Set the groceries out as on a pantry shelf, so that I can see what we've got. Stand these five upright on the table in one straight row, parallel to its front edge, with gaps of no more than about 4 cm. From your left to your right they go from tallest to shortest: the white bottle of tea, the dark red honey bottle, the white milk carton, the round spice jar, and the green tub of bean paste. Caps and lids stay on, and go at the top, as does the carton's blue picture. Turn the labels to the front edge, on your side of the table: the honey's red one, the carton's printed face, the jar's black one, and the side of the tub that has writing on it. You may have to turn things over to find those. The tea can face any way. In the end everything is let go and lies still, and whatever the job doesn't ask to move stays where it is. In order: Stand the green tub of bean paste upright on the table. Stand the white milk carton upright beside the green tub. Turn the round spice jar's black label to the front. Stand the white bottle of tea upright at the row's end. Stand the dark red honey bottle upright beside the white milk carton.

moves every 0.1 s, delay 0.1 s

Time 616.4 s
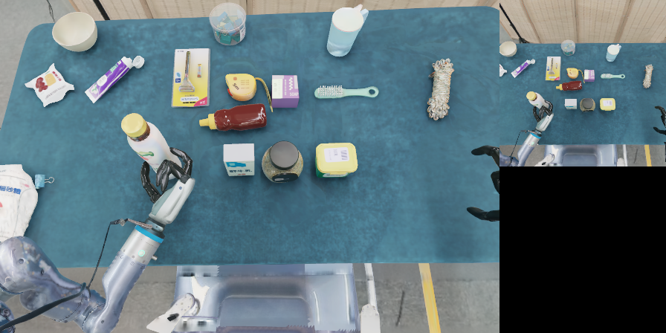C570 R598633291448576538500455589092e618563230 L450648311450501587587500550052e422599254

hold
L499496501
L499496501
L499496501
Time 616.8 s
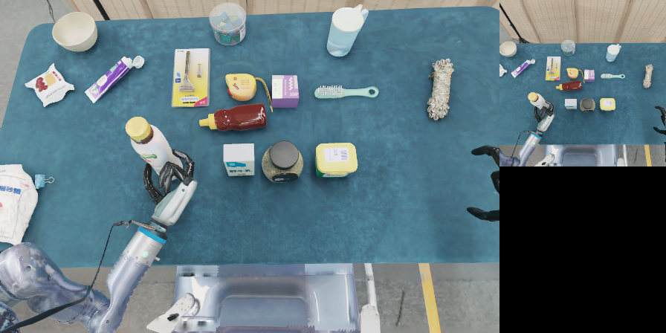C570 R598633291448576538500455589092e618563230 L450650310450500587587501550052e423601252

L499496501
L500497501
hold
hold
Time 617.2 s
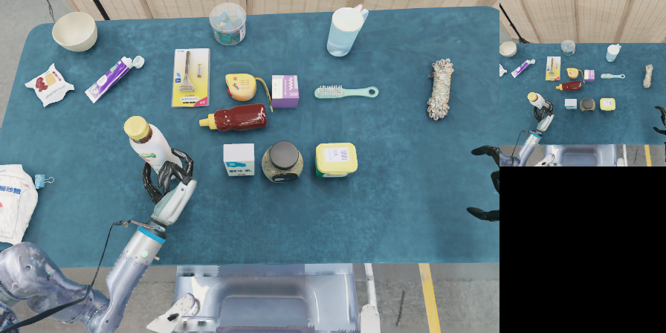C570 R598633291448576538500455589092e618563230 L450649311450499587587500550052e423601252

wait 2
L500502499
L500504498501499500490
L500507497
L500509497
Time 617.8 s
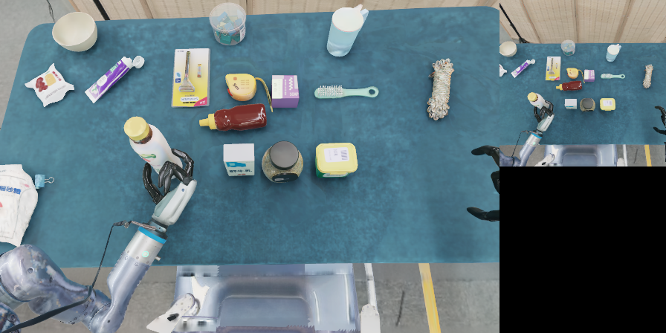C570 R598633291448576538500455589092e618563230 L450650310450498586586499550052e423601252

L500509499
L500508499
L500506499500500500530e497504492
L500504499500500500530e495503492
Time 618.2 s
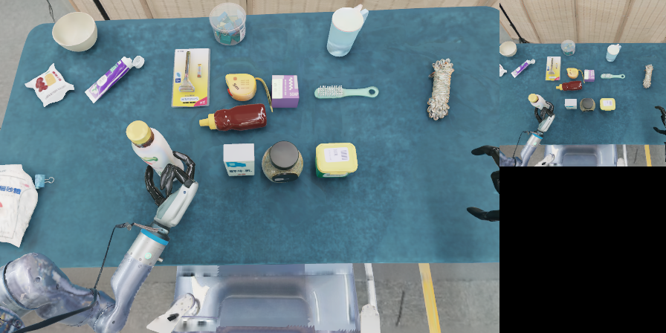C570 R598633291448576538500455589092e618563230 L451652310450498586586499550053e424604249

L500503500500500500521
L499506500498500501505
L500506499
L500505499
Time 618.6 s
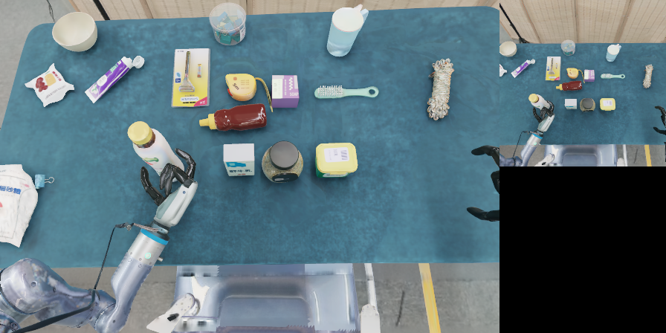C570 R598633291448576538500455589092e618563230 L450651310449496586586498550070e423604247

L500505499
L500504499
L500503499
hold
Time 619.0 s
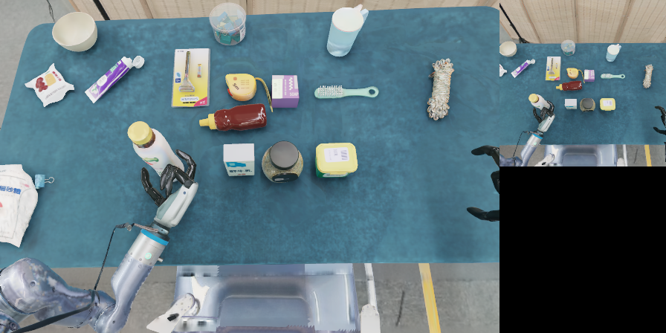C570 R598633291448576538500455589092e618563230 L450652310450497586586499550071e423604248

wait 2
L506500493498500498500
L513498485496500496500
L518494485492501490500
L519492489489502485500
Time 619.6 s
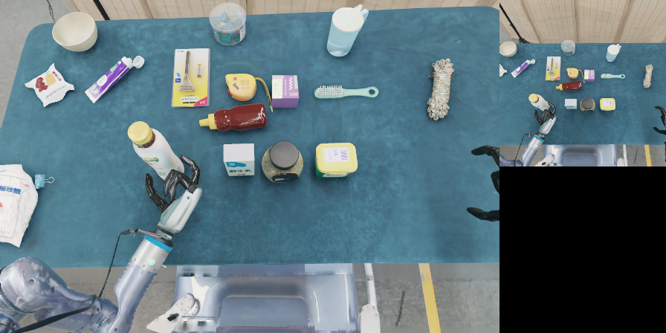C570 R598633291448576538500455589093e618563230 L454653306449504586586498551071e422603249

L519488496486502482500
L520487499483502481500
L518486503482501481500e485472520
L517487505481500481500e485470517
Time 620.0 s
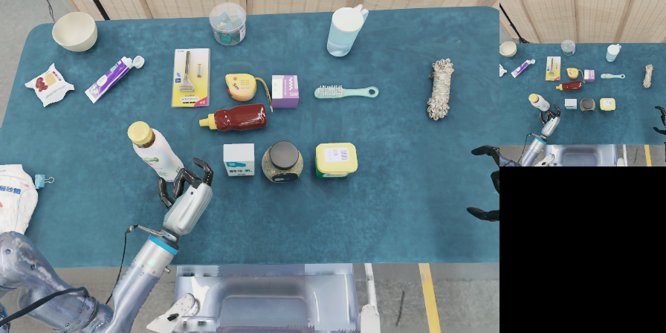C570 R598633291448576538500455589093e618563230 L461649304456535583585487550071e420595256

L516487509481499481500
L515487512482499481500
L513487515482497482505
L512487517481497483505
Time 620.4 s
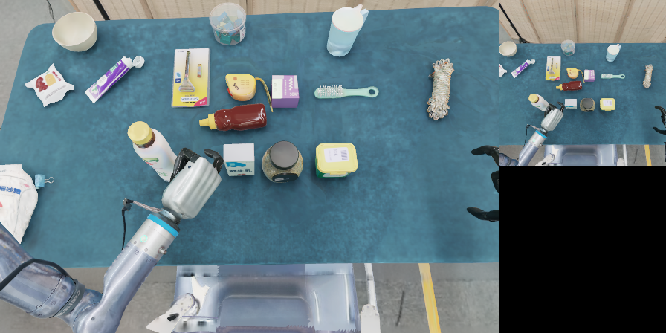C570 R598633291448576538500455589093e618563230 L468645307470567568579478557071e415582263

L511489522480496484505
L508490526480494486500
L506492534481491487505
L504494540481490488505
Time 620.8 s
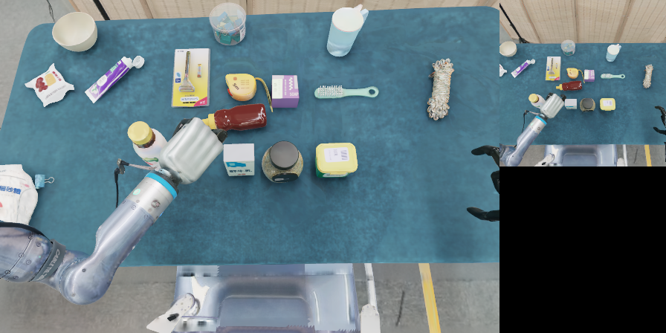C570 R598633291448576538500455589093e618563230 L472642316484590542569479570074e414565269

L501499545482487491506
L500503548483484492505
L505506540486481490500
L507507533488479490500
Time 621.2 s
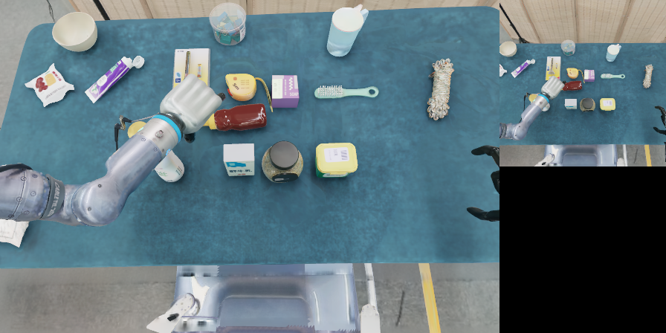C570 R598633291448576538500455589093e618563230 L472644333493599514549491586078e419553273

L513511522490478488500
L517511517493478487500
L518513511495478487500
L518513509496478486500
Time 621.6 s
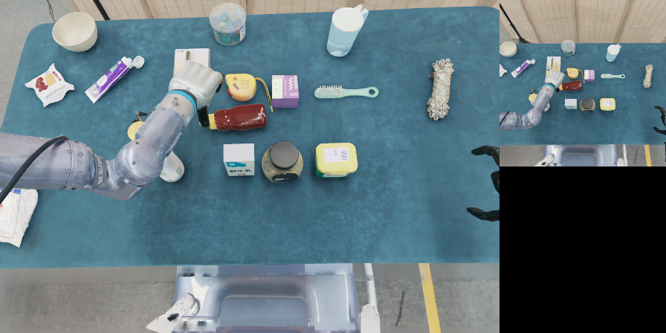C570 R598633291448576538500455589093e618563230 L477648341508600501519497598078e428557277

L517514506497481488500
L515515504499484490500
L513516502500490494500
L510518501500494496500
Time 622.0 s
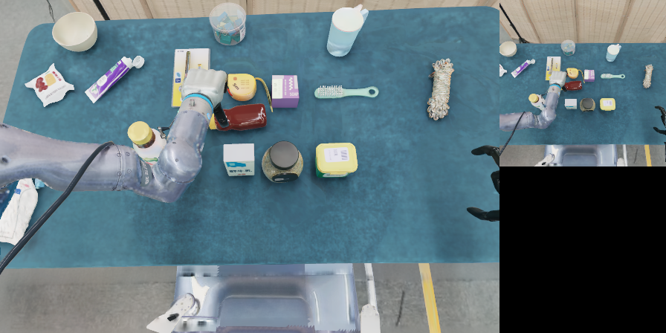C570 R598633291448576538500455589093e618563230 L483654343523597502494500600078e436565278

L505510502500497498500
L501502501
L500498502
L500498501
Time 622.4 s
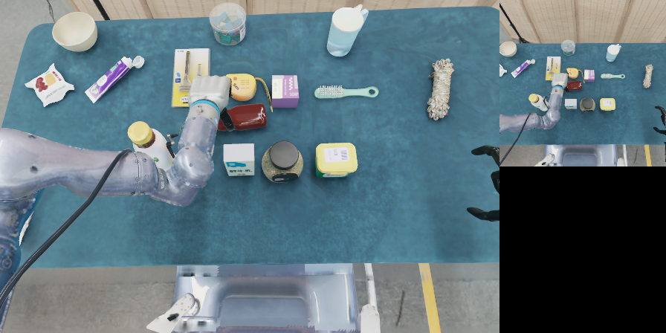C570 R598633291448576538500455589093e618563230 L485658344526597502490500600078e439570278

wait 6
L501503501
L502506501
L502508500
L503508500
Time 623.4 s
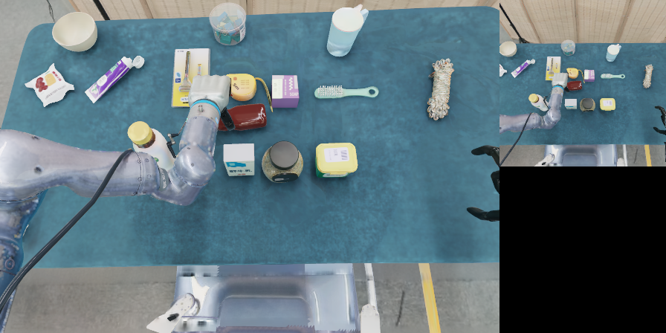C570 R598633291448576538500455589093e618563230 L485659344526597503490500599078e440571277

L502508500
L502509500
L502509500
L502509500
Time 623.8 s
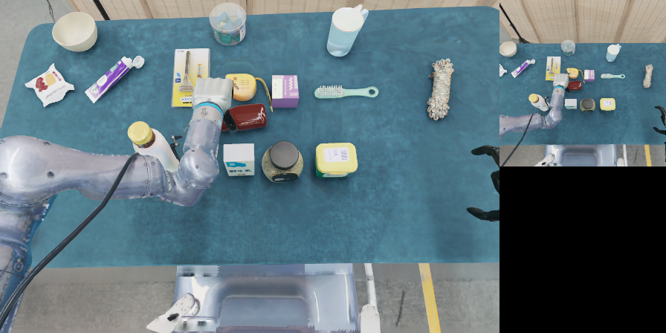C570 R598633291448576538500455589093e618563230 L486661344526597503490500599078e441573277

L501506499
L501506499
L501507500
L502509500
